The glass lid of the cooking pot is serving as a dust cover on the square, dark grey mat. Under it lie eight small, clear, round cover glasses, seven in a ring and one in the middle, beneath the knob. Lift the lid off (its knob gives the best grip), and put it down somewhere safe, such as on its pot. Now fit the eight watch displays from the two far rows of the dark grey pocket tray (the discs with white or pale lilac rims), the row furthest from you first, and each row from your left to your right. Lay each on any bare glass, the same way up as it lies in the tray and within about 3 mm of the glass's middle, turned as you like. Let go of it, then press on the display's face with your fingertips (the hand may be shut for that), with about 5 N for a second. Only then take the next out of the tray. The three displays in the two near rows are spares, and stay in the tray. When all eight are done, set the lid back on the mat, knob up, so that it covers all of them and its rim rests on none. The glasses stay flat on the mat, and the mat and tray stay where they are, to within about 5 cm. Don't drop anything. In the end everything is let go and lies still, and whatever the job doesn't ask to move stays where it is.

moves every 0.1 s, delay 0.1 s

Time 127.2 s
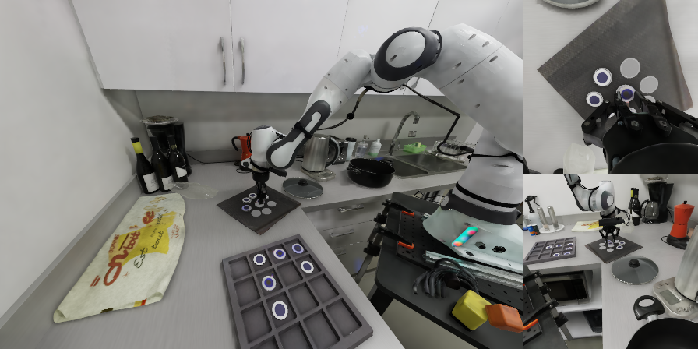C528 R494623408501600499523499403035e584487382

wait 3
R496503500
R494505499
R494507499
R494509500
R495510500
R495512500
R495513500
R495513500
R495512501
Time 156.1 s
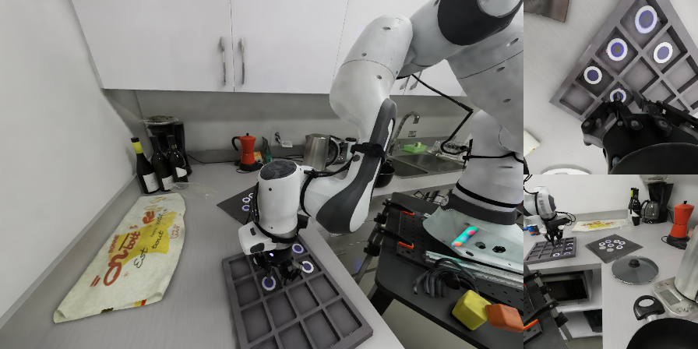C528 R506624316506600498590494456037e578477354

R480494501502500506500
R480494501502500506500
R481494500502501506500
R484495500501501505500
R490497500501501504500
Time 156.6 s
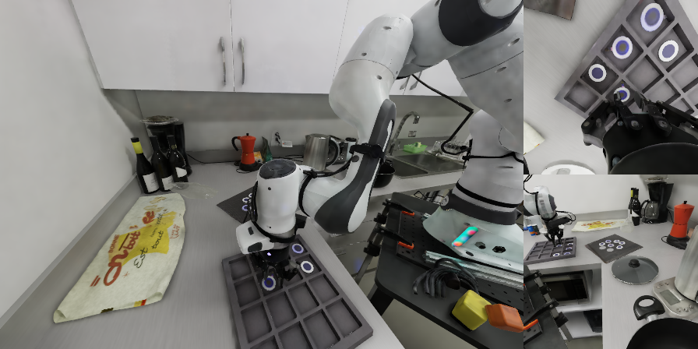C528 R502623316502600499590498457037e577477353

R495498500
hold
hold
R502499501
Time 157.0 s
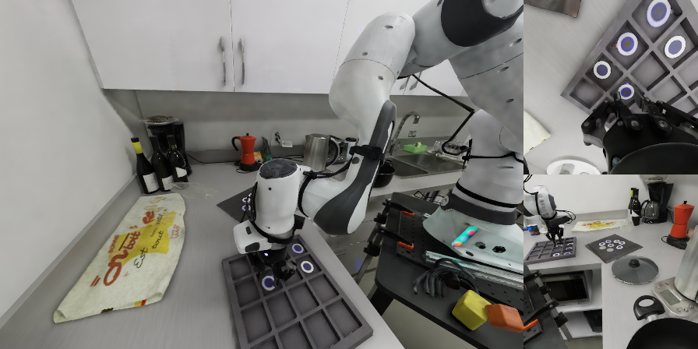C528 R501623316500600500590500456037e577478352

R502499501
R502499501
R502499501
R502499501
R502499500
R502499500
R502499500
R501503500
R500508499
R500509499
R500510498
R500509497
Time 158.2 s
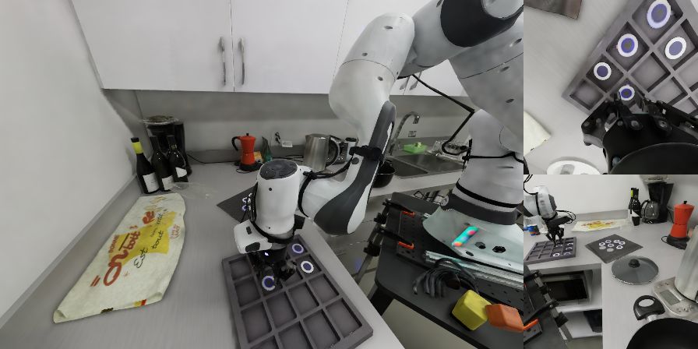C528 R501623317500600500590500456037e577478352

R500507497
R500506497
R499505498
R499505498
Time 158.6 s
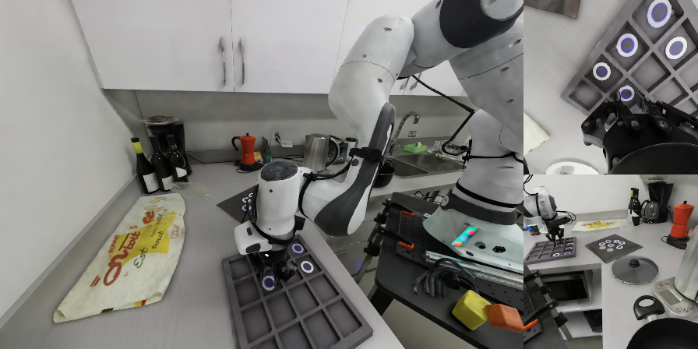C528 R501624317500600500590500456037e577478352

R499504498
R498503499500501500511
R497501500500501500511
R497501500500500500509
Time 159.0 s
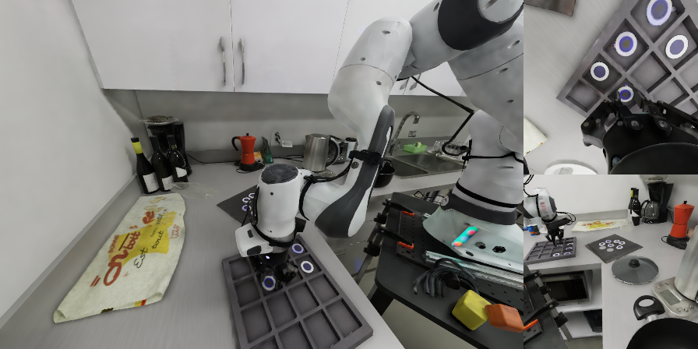C528 R501625316500600500590500456048e576479352

R498503500
R499504499
R500505500
R500504500
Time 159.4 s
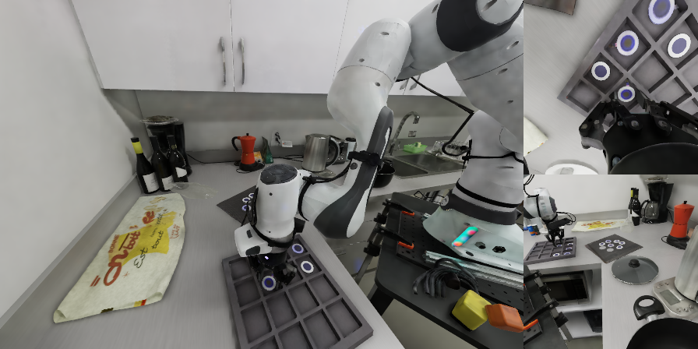C528 R501625316500600500590500456048e576479352

R501503500
R500502500
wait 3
R500502501
R500502501
hold
R500500501
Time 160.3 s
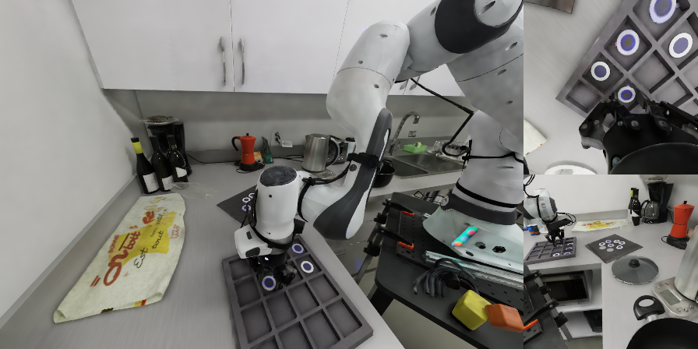C528 R501626316500600500590500456048e576480352

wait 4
R500499500500500500460
R500499500500500500460
R500499500500500500460
R497501502500501500465
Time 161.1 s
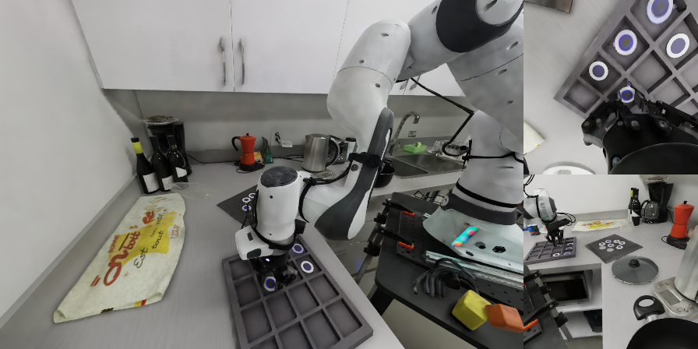C528 R502626316501600500590499456036e576480352

R497501502500501500465
R498501501500500500465
R498501501
R498501501
R498501501
R498501501
R501494501
R504488502
R505477502
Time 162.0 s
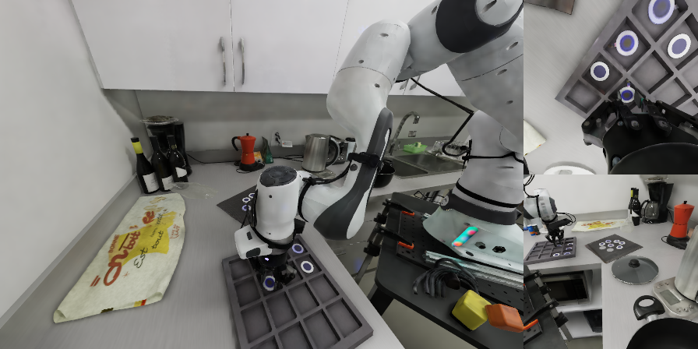C528 R501626316500600500590500456036e576479352

R508466500
R510457509499504499490
R513452519500508499490
R517460539500517498490
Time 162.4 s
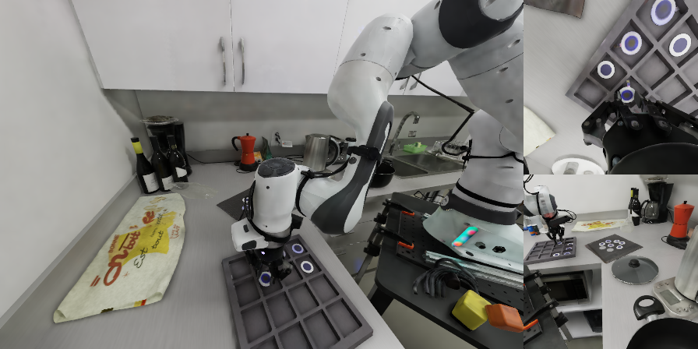C528 R498621318498600499589502454036e577477353

R521472554500524497490
R524482564500529496490
R524489568500531496490
R523491566499532497490
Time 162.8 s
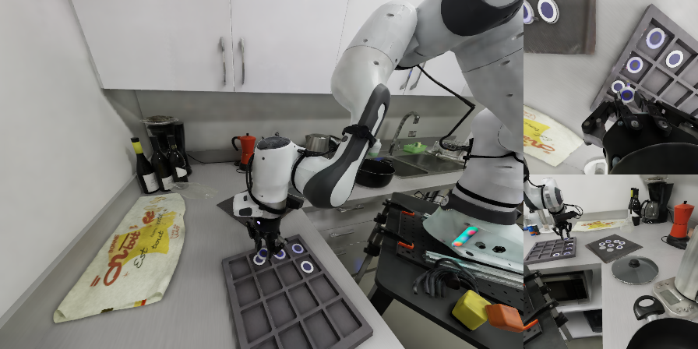C528 R498615337498600500574502433036e582472359

R520491563499532498490
R518490561499533499490
R517490559499533499490
R515490559498533499490
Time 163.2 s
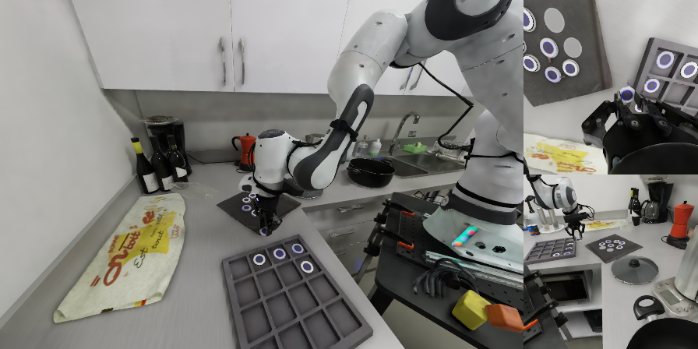C528 R499616360499600501549501413036e585471365

R513490559498533499490
R510490559498533500490
R509491559498533500490
R508493548498532499490
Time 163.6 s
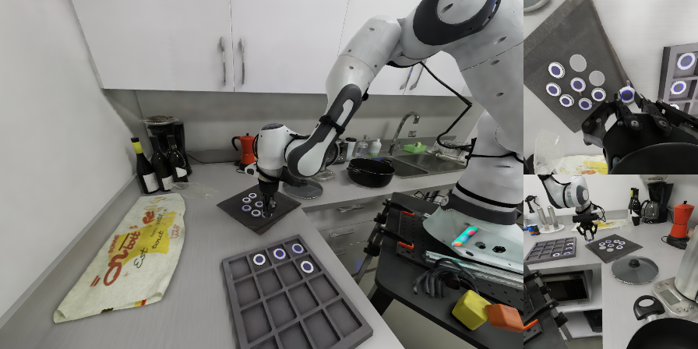C528 R501615381499600501518502402036e587471370

R507496538498530499490
R506503526498523499490
R505511518497516498490
R505517509497510498490
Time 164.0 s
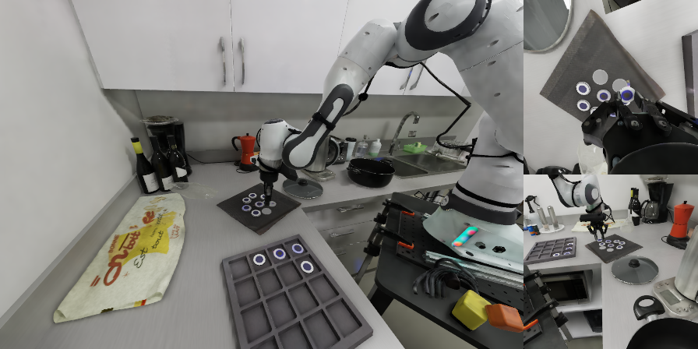C528 R502615395498600503494502400036e587473373

R504521504497506498490
R504520498497504498490
R502517495497503499490
R501512493497502500490
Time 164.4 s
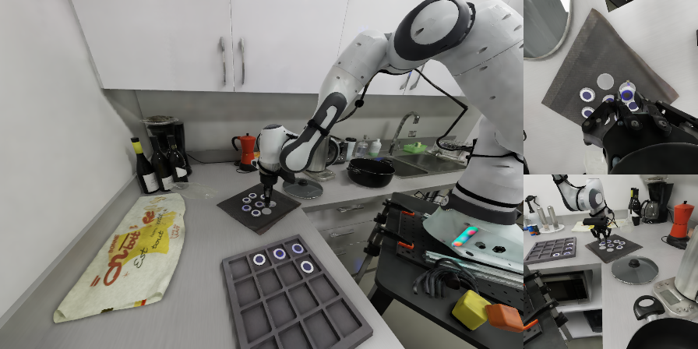C528 R502620397500600502491502400036e586476375

R501508493497502500490
R502503493
R502500493
R503498493
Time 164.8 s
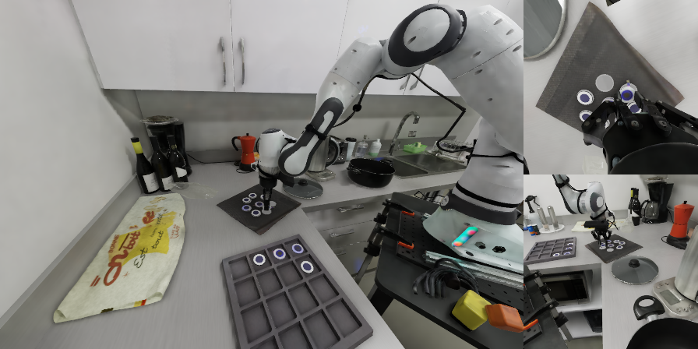C528 R502624398500600501491501400036e584479375

R503498493
R504498492
R504498492
R504498493
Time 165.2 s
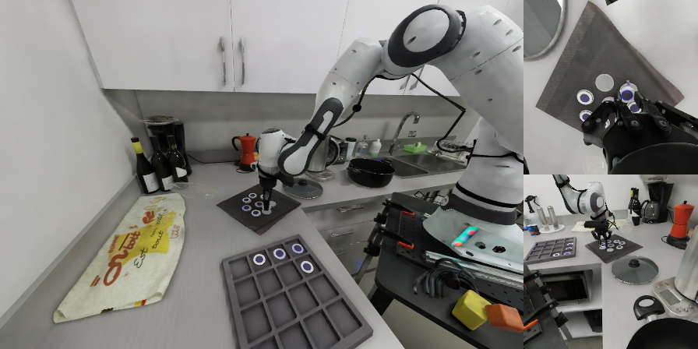C528 R502624397500600501490501401036e584479376

R504498494
R505498496
R504498498
R503497499
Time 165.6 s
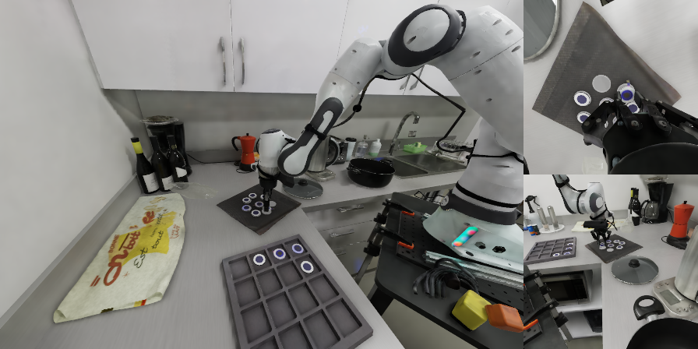C528 R502624396500600499489499401036e585479376

R502497500
R501496500
R501496500
R501497500
R501498500
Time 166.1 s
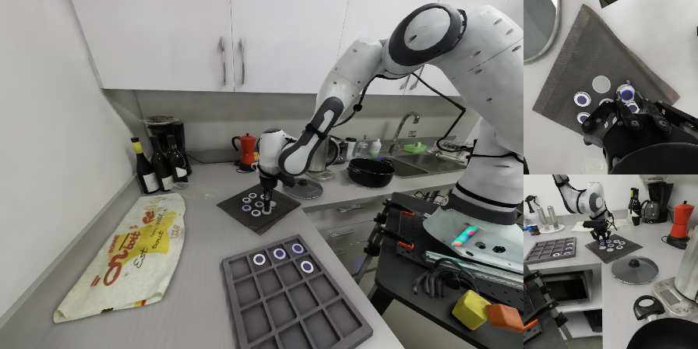C528 R502623396500600499489499401036e585479376

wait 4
R498503501
R496505502
R496507502
R496509502
R497511501
R497512501
R497513501
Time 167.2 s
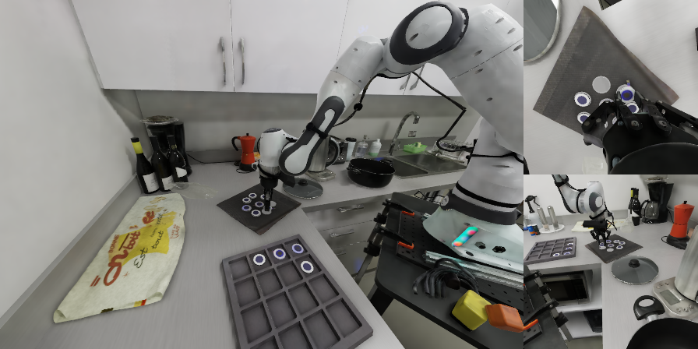C528 R503623395500600499489499401036e585478376

R497513501
R496512502
R495510502
R495509503
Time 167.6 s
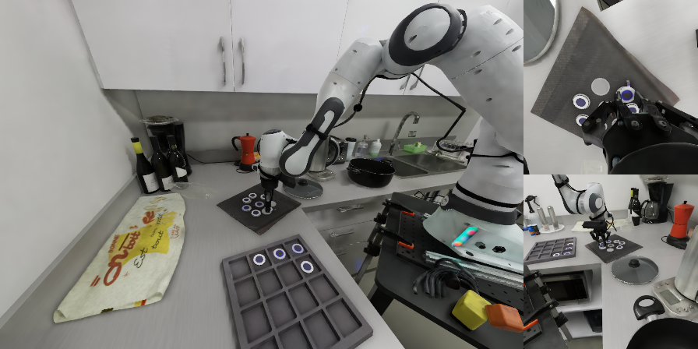C528 R504624395501600499489499401036e585479376

R494508503
R494508503
R494508503
R494507503
R494505503
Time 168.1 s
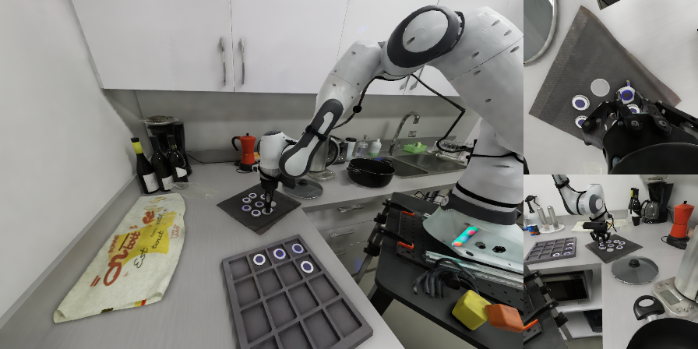C528 R503626395501600498489499401036e584480376

R496502502
R497500501
hold
hold
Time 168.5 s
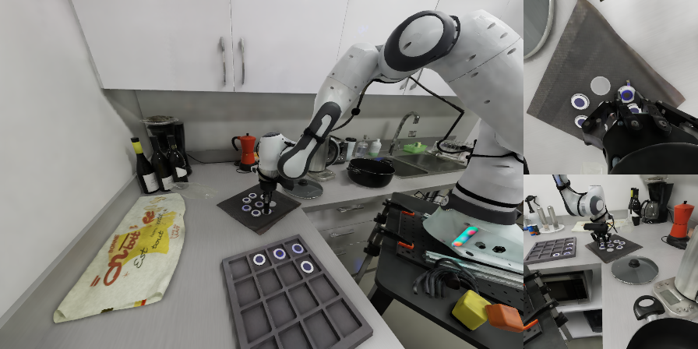C528 R502627396500600499489499401036e583481376

R502499500
R502499500
R502499500
R502499500
R502499500
R502499500
R502499500
R502499500501500500516
R502499500501500500516
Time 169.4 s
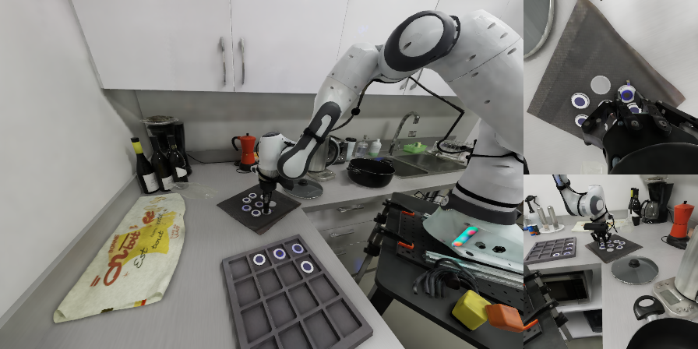C528 R502627396500600499489499401036e583481376

R502498500500500500516
R502497499500500500509
R502495499
R502493499
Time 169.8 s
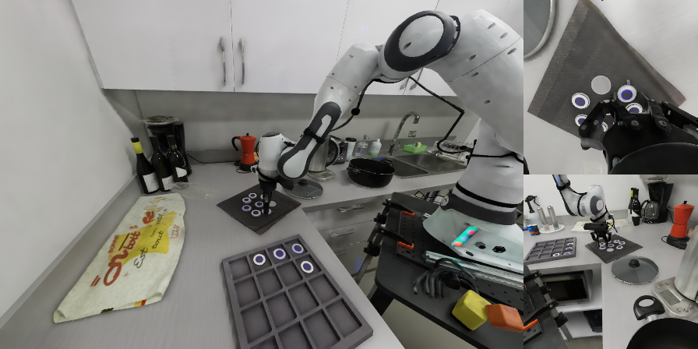C528 R502627396500600499489499401051e583481376

R502490499
R502488499
R503488499500500500460
R503489498500500499460
R504493498500500499460
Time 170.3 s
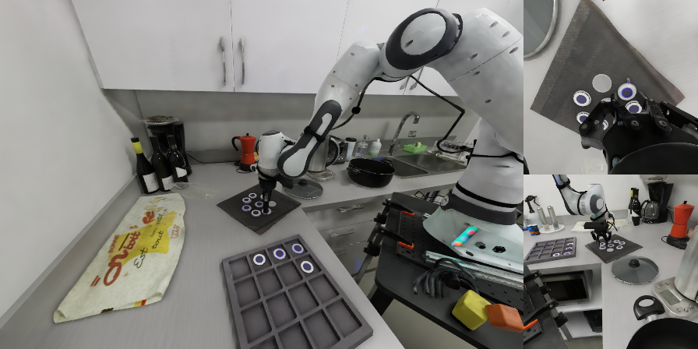C528 R501625396499600500489500401043e584480376

R504495497499500499463
R505500497499500499473
R504503497499500499482
R504504497499500499492
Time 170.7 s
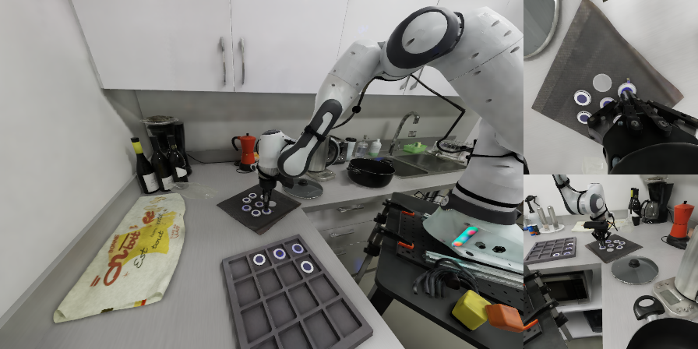C528 R501625396499600500489500401005e584480376

R503505498
R502507499
R501509499
R500508499
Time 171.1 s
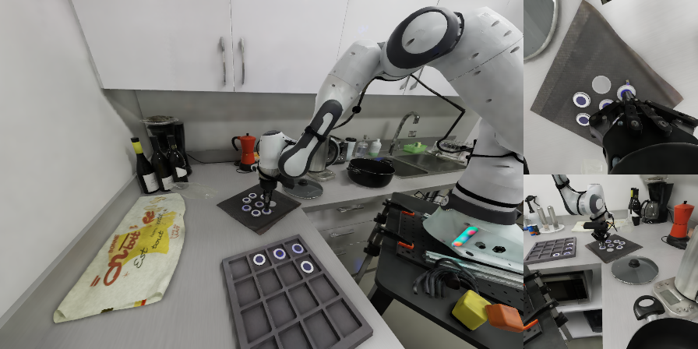C528 R502625396500600500490500401001e584480376

R499507500
R498505500
R498504501
R497504501
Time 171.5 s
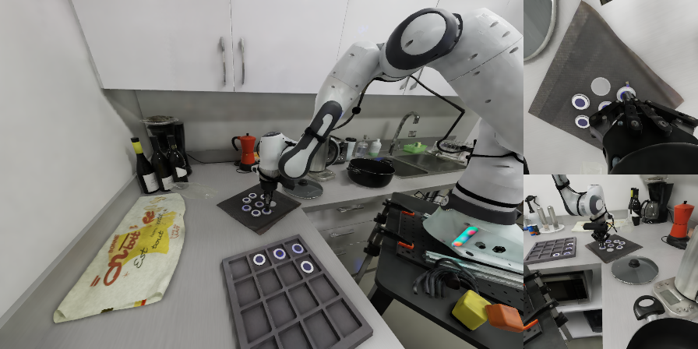C528 R502627396500600499489500401001e584480376

R497504501
R497504501
R497504501
R497503501
R497503501
R497503501
R498503501
R498503501
R498503501
R498503501
R499503500
R499503500
R499503500
R499503500
R499503500
R499503500
R501497499
R503490499
R504481498
R505473498
R504459488500502500536
R504447477500503499536
R504453450500506498533
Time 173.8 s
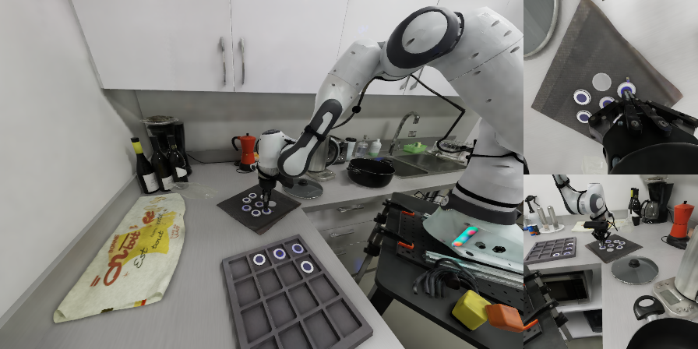C528 R499622395497600500490500401013e584478374

R505464427499510497524
R506476409499512496514
R506484402499513496505
R505487403500514496500
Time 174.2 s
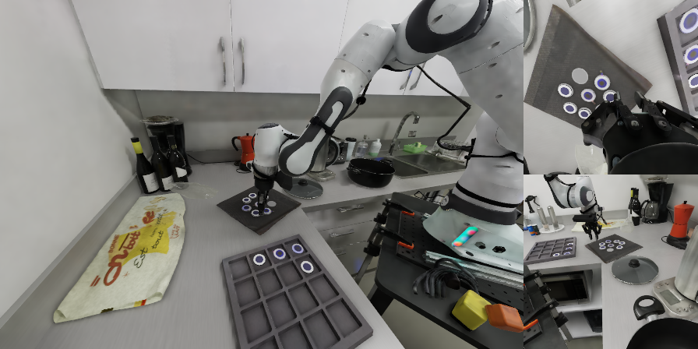C528 R496616377497600500483499401037e584474367

R504487408500515497500
R504487417500515497500
R504487424500516498500
R506494442500513498500
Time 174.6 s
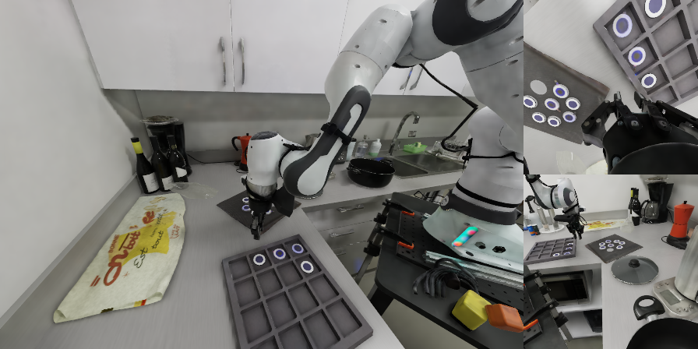C528 R493617348498600499473499404036e580473355

R507501457501511498500
R508507476501508498500
R508512487500507498500
R506513495500505498500
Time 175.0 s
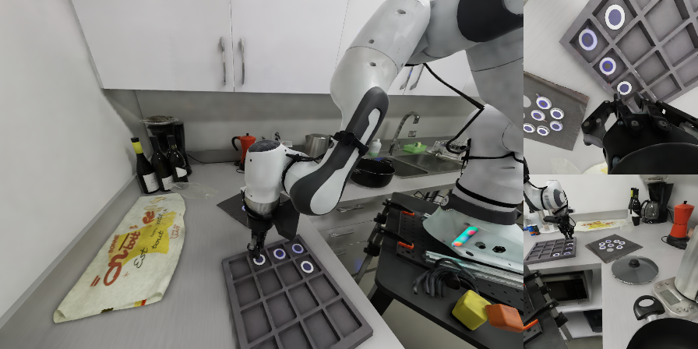C528 R494618334499600500466500406036e579474347

R505511498499505499500
R504507499499504499500
R503503498500504499500
R503499498500503499500
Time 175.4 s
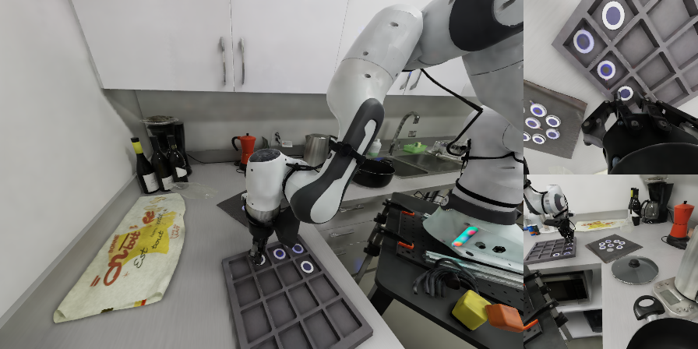C528 R495623334500600500465500406036e577477347

R502496498500503500500
R502495498500503500500
R503494498500503499500
R503494498500503499500
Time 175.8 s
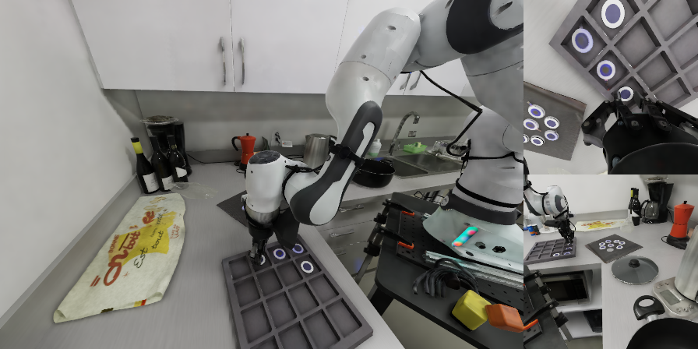C528 R494624334499600500465500406036e576478347

R504494498500503499500
R504494498
R504494498
R504494499
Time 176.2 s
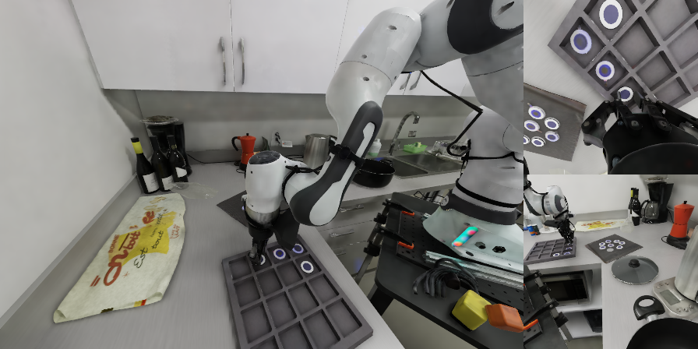C528 R494624333499600500463499407036e576477346

R504494500
R504495501
R505497502
R506498501
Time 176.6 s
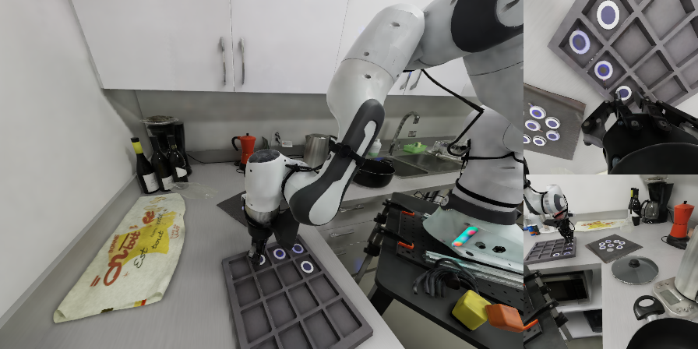C528 R494623333499600500462499407036e577477346

R505500501
R504500500
hold
hold
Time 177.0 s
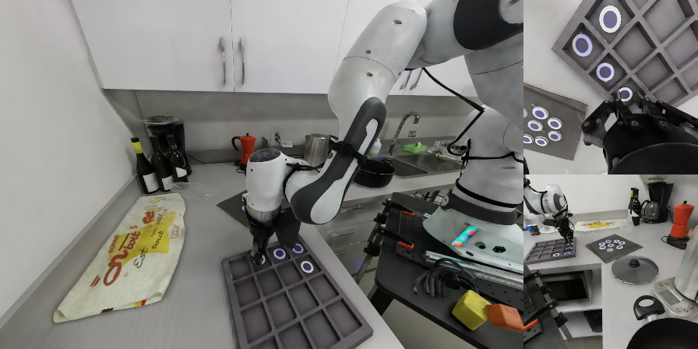C528 R496623333500600500462500407036e577476346

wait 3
R499500500500495500500
R499499500500491500500
R499499500500481500500
R498498500500472500500
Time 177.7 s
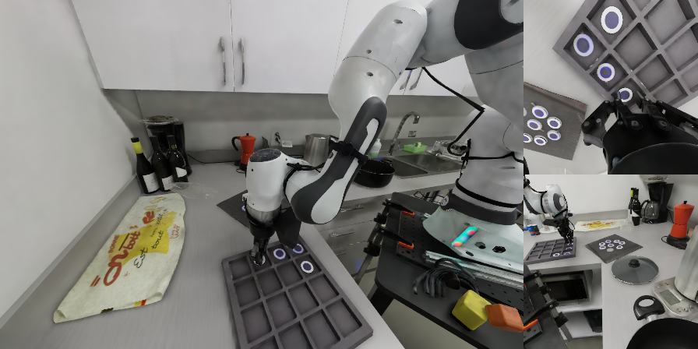C528 R496623333500600500465500406036e577476346

R498497500500463500500
R497497501500458500500
R497497502500455501500
R496498503499453501500
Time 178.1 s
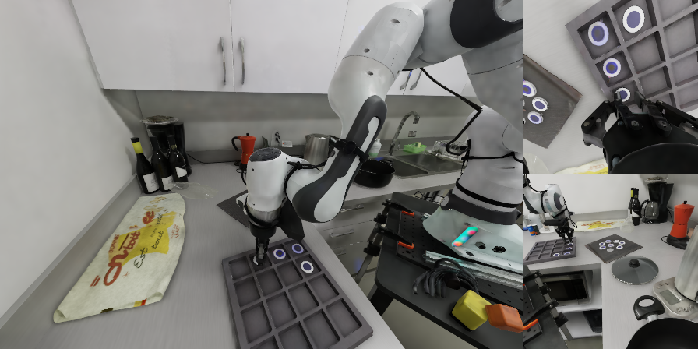C528 R496622332501600500503500400036e578476349

R495500502499453501500
R496502502499453500500
R495504501500453501500
R494506500499453501500
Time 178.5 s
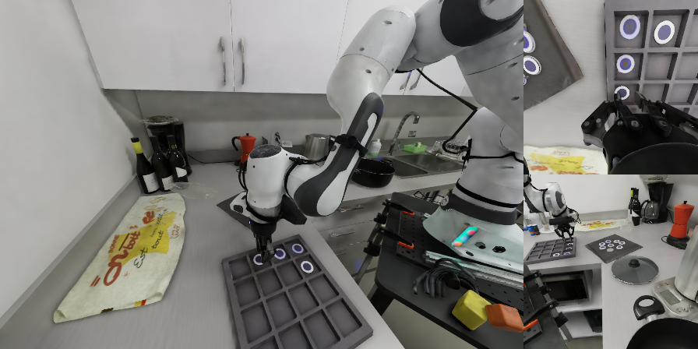C528 R496620333501600500542500409036e578476353

R493509499499453501500
R493510499499453501500
R491510499499457501500
R489510499498461501500
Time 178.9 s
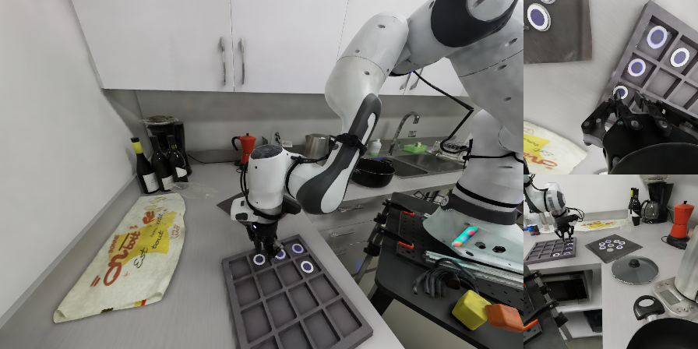C528 R497620333501600501577500437036e579476357

R488509499498471501500
R487508500498478501500
R487508500499486502500
R487507500499491502500
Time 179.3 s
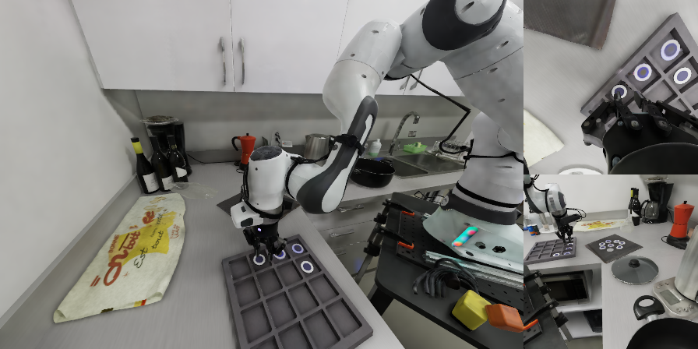C528 R498621333502600501592498460036e579478359

R487507499499495502500
R487506499499496502500
R487506500499497502500
R487506500499497502500
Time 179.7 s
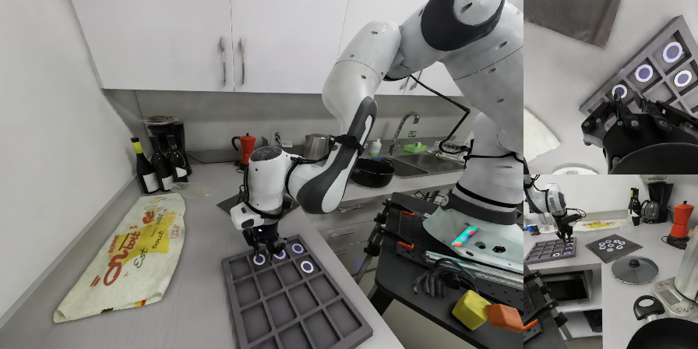C528 R497621333501600501593499464036e578479360

R489506500
R493506500
R496504500
R498501499
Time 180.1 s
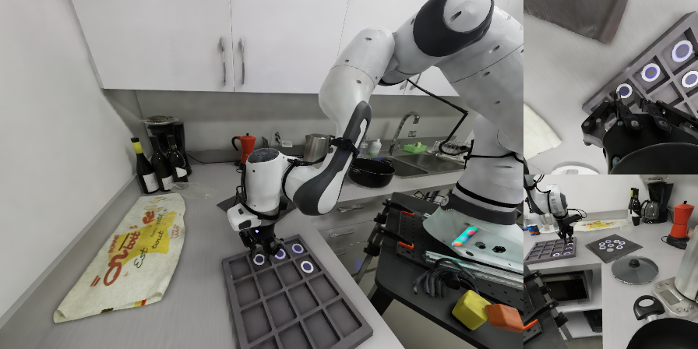C528 R494623333500600500594500466036e577481361

hold
R501498499
R502498500
R502498501
